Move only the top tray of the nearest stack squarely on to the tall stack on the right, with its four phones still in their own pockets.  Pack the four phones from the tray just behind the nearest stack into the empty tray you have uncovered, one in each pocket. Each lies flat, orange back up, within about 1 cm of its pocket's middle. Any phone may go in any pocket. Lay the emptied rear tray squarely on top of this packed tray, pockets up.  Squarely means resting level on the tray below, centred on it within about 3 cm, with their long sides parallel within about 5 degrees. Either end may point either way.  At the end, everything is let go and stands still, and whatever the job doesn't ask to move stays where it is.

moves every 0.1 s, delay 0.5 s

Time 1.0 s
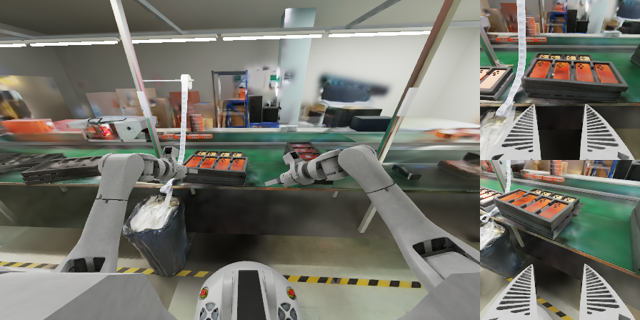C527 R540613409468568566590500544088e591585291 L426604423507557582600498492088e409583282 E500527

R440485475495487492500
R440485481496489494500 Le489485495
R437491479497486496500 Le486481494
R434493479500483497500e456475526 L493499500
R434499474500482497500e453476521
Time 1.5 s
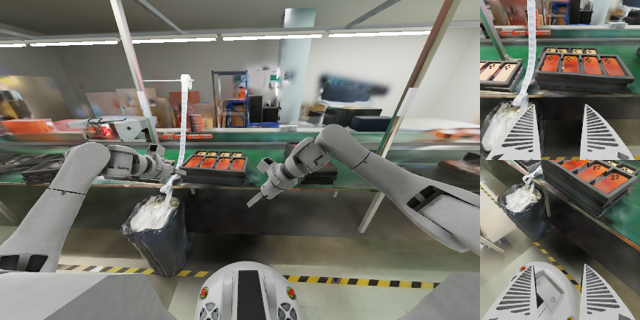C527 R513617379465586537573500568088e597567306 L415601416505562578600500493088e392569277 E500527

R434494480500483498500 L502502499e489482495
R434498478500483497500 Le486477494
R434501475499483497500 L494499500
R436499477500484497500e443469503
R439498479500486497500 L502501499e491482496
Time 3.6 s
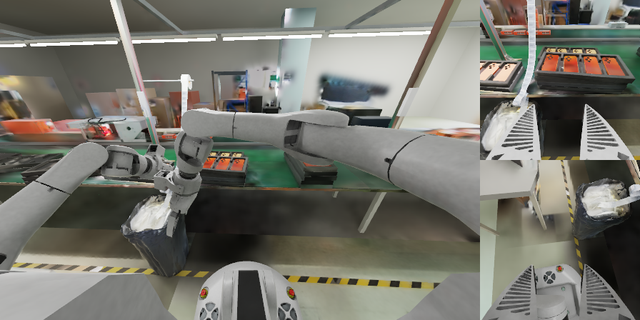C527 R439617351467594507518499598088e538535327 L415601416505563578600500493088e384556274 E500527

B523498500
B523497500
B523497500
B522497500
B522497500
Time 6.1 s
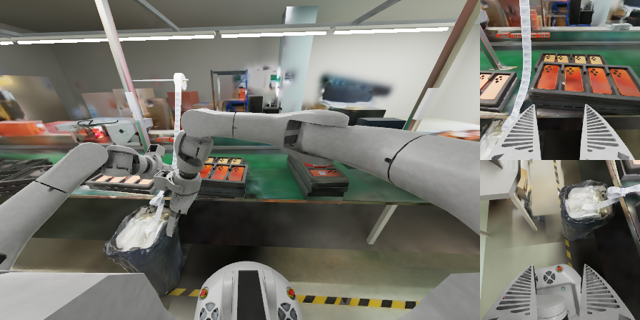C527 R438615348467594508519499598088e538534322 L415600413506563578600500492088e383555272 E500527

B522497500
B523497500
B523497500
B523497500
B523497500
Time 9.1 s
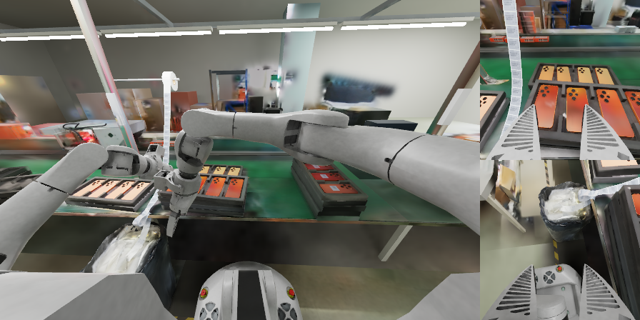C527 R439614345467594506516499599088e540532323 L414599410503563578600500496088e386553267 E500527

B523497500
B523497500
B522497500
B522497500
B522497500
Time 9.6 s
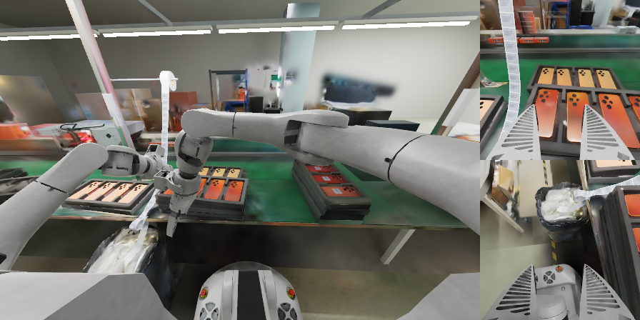C527 R439617349467594507517499599088e539535326 L415601413504563578600500495088e385556271 E500527

B522497500
B522497500
B522497500
B523497500
B523497500
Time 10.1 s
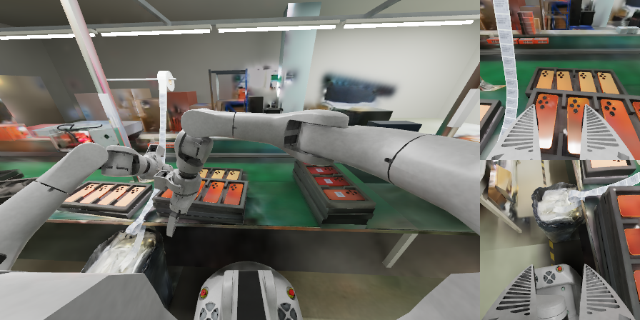C527 R440617351467594507518499598088e540535327 L416602416505563578600500494088e386556274 E500527

B523497500
B523498500
B522498500
B522498500
B522497500
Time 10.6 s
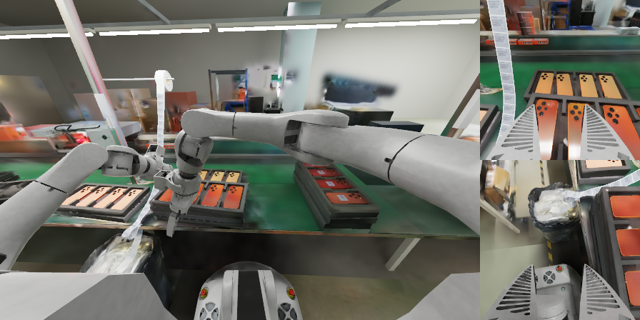C527 R440617347467594507517499599088e540535324 L416602412504563578600500495088e386556269 E500527

B522497500
B522497500
B523497500
B523497500
B523497500
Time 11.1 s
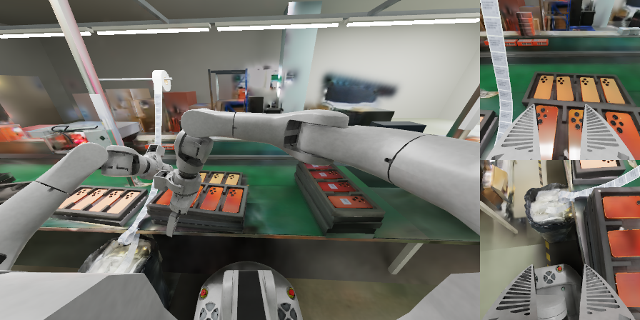C527 R435619346467594507517499598088e536537323 L411604411505563578600500494088e381558269 E500527

B523497500
B522497500
B522497500
B522497500
B522497500
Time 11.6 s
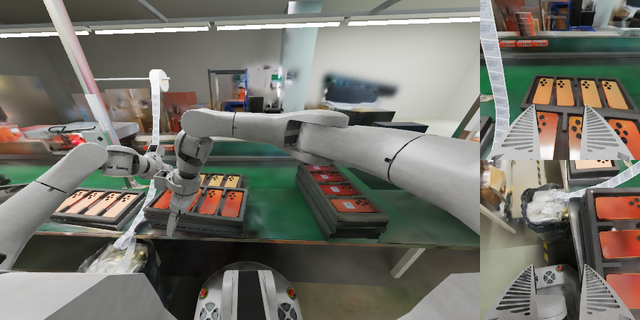C527 R437620348467594507518499598088e537538324 L413604413505563578600500494088e382559271 E500527

B522497500
B523497501
B523497501
B523497500
B523497500
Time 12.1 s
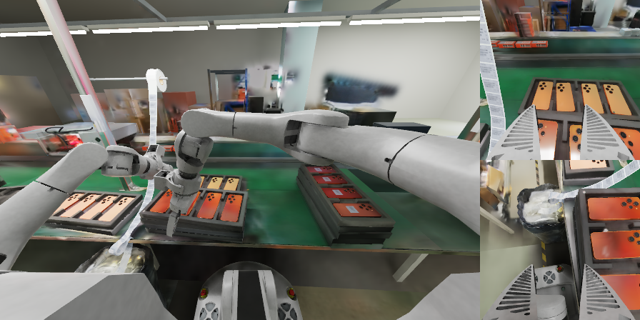C526 R440615347467594507518499598088e540533323 L416600412505563578600500494088e386554270 E500527

B522498500
B522498500
B522498500
B522497500
B522497500
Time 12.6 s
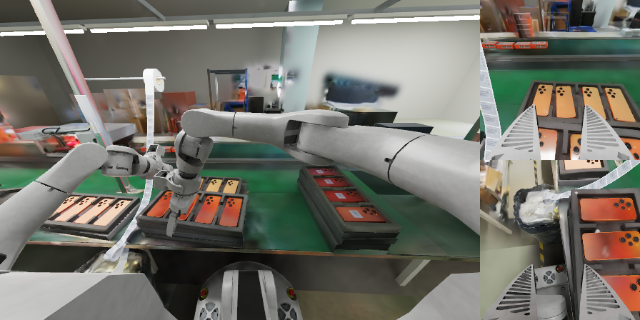C527 R438618344467594507518499598088e538536320 L414603410505563578600500494088e383557268 E500527

B523497500
B523497500
B523497500
B523497500
B522497500
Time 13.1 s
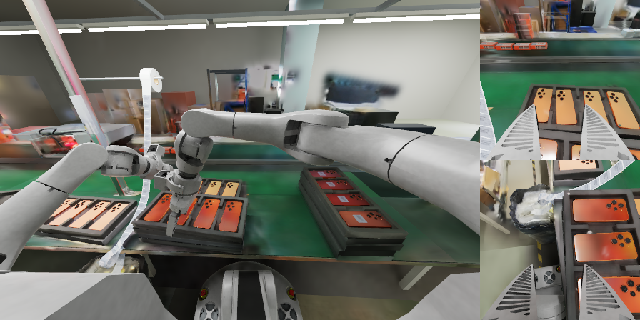C527 R438616348467594507518499598088e538534324 L414600413505563578600500493088e383555272 E500527

B522497500
B522497500
B522497500
B522497500
B518498500
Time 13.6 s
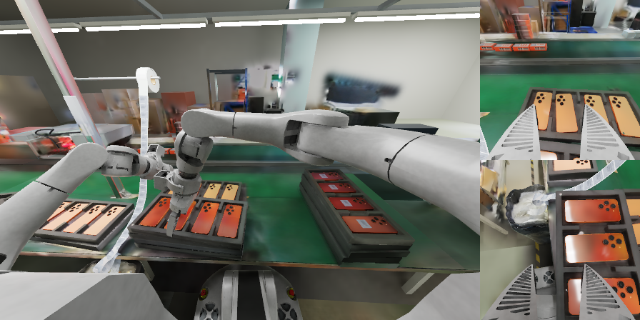C527 R437619348467594507518499598088e537537324 L413603413505563578600500494088e383558270 E500527

B513498500
B508498500
hold
hold
hold
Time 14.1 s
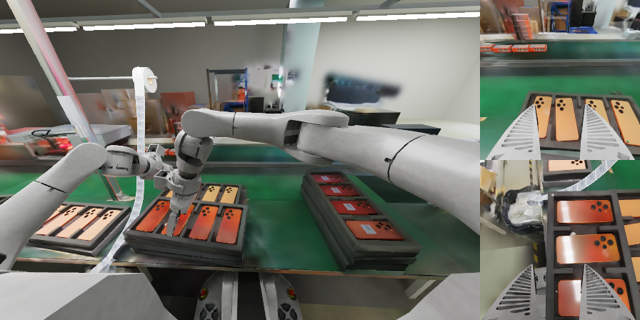C527 R439616346467594507517499598088e539535323 L415601411504563578600500494088e385556268 E500527

hold
R502512497
R504523494499499499500
R504532492e506507500
R501533496e507506501
R498524499
R498520498
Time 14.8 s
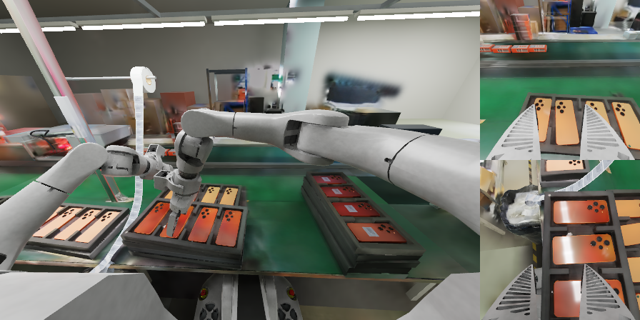C527 R442615346467594507518499598088e542533322 L418599411505563578600500494088e387553269 E500527

R500515499
R500509499e502496501
R500504500e502492502
R497497502
R498499501501500501463
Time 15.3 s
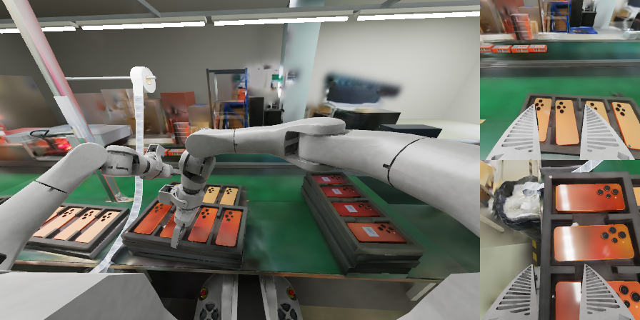C527 R443629344468594506517499599088e544536322 L418599411505563578600500494088e387553269 E500527

R500500500500500500463
R501501500500500500482e500494501
R500501500500500500482e501495501
R500499501500500500482
hold
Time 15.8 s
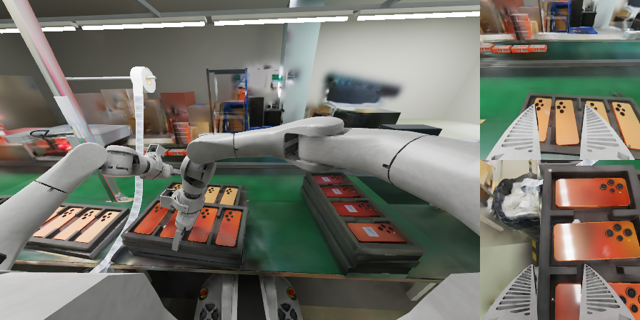C527 R443632344467594506517499599070e544536322 L418599411505563578600500494088e387553269 E500527

hold
R503488501
R505475501
R514468507501504500490
R523469512502507500490
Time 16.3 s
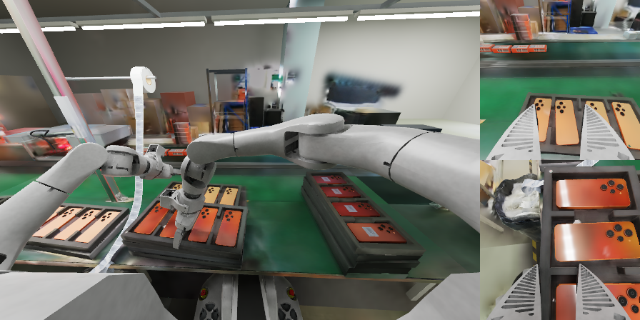C527 R443632344467594506517500599070e545534322 L418599411505563578600500494088e387553269 E500527

R541477519501510500490e541483510
R551480524501513501490e552483509
R558481531502516501490
R558481530502517501490
R559483527502516500490
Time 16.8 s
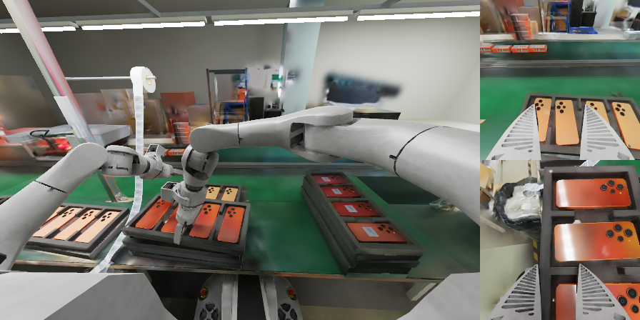C527 R447623344468594507520500598070e550530324 L418599411505563578600500494088e387553269 E500527

R560484527502516500490
R560486526501517501490
R561487526501517501490
R562489524501517501490
R562490523502517500490
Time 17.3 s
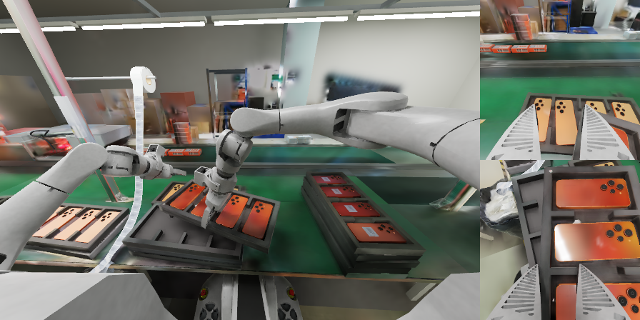C527 R474615354471595514544500590070e574525326 L418599411505563578600500494088e387553269 E500527

R563492521501517500490
R562492521501517501490
R563493520501517501490
R564494518501517500490
R564494517501517500490
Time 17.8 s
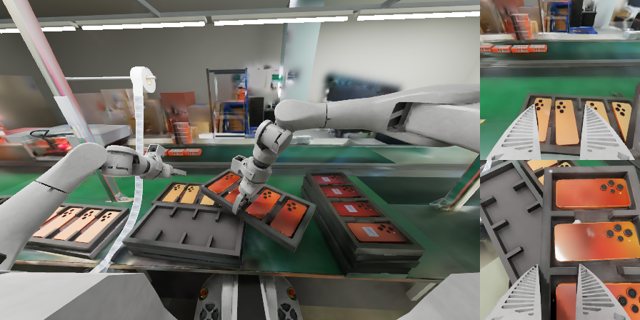C527 R508611365477595523569499572070e600522318 L418599411505563578600500494088e387553269 E500527

R564494517502517500490
R564496515502517500490
R564496513501518500490
R563496513501517501490
R564496514501516500490
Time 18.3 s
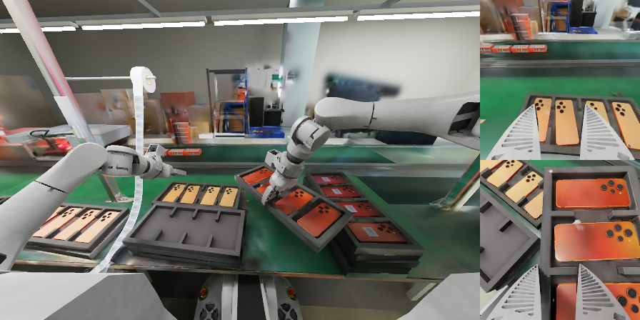C527 R537609373484595528586499552070e616522306 L418599411505563578600500494088e387553269 E500527

R564497512501514500490
R564497510501513499490
R563497509501513499490
R562497509501513499490
R556498508501512500490
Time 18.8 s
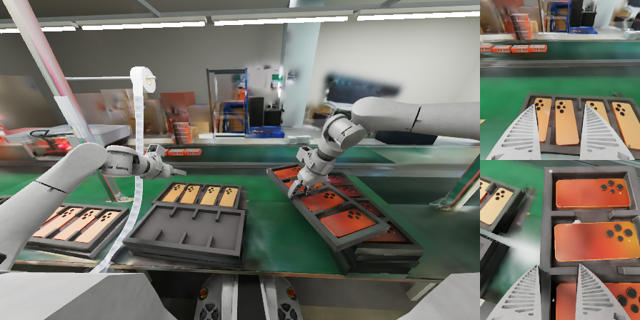C527 R569609379492594532597499525070e627523293 L418599411505563578600500494088e387553269 E500527

R550498507501510500490
R533504505501506499490
R519509504501503499490
R506513502
R505515502e500499498
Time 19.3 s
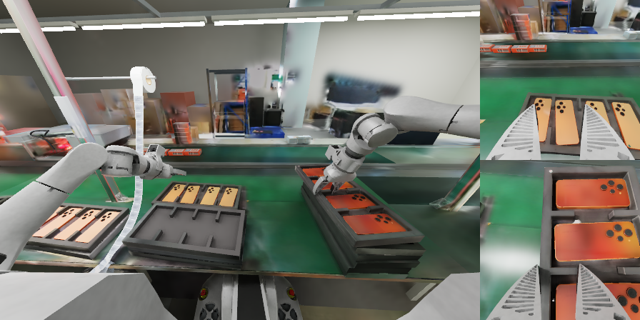C527 R599609382500594533600499502070e631524284 L418599411505563578600500494088e387553269 E500527

R502509501e500498499
R501495505
R501496504
R501497503
R501497503
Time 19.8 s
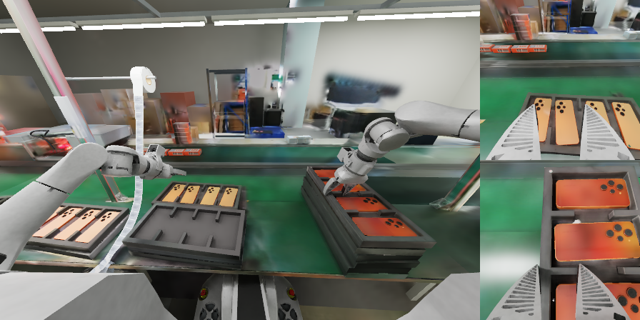C527 R610614383503594533600499494070e632526282 L418599411505563578600500494088e387553269 E500527

R501497503
R501497503
R501498502
hold
hold
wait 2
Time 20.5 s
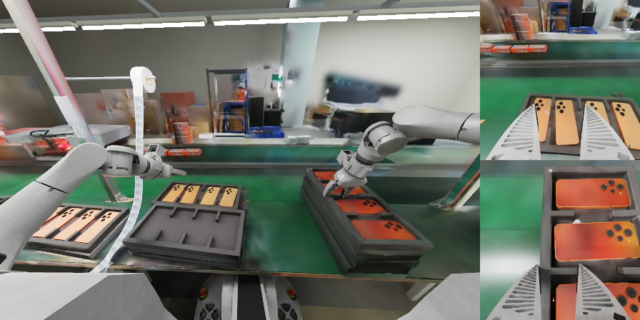C527 R611615384503594533600499494070e632525282 L418599411505563578600500494088e387554269 E500527

R500499500500500500519 L510509503
R500499500500500500518 L520519506500502500500
R500500500500500500514 L535530512501503499500
R500502499 L544538515501503499500
R499489498 L551543516501504499500
R499476498 L551541518501504498500
R498462499504500501500 L550540517501503498500
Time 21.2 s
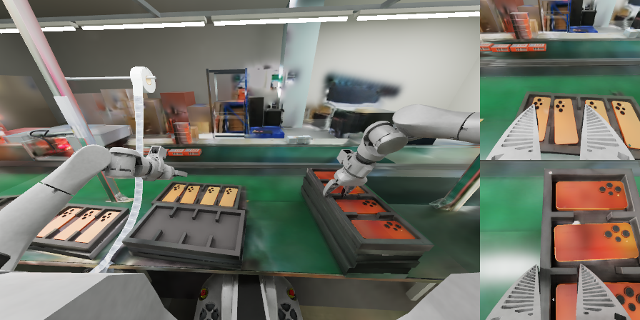C527 R611615384503594534600499494079e632525282 L420602411505563577600500493088e388555270 E500527

R499456500509500500500 L548538517501503499500
R498462499510500500500 L538528513
R498469500510500501500 L526517511
R500483499505500501500 L514507507
R500492500 L507500503
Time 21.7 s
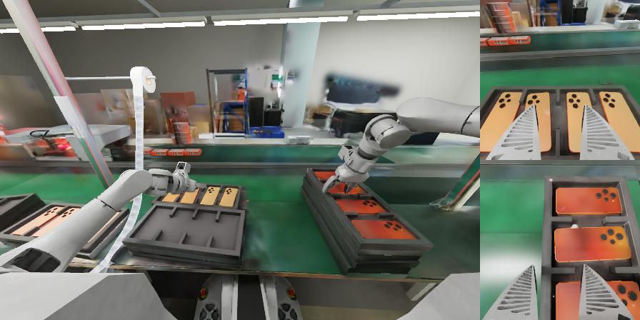C527 R611606385504593536600498493086e633524280 L444627418510563577599501487088e398565279 E500527

L502497502
L501498502
R499501499 L501498502
R499501499 L501498501
R499501499
